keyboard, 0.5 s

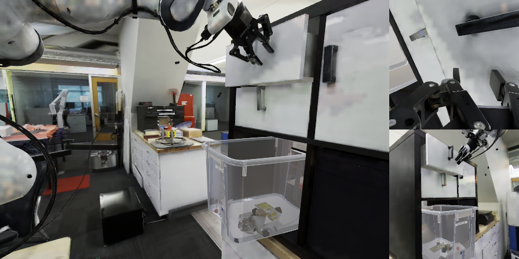R 211 -136 596, 72 57 38, 64 -76 -7, 43. Camera 504, 0 15 99, 100 -1 0

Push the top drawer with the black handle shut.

> d27 w15 x1
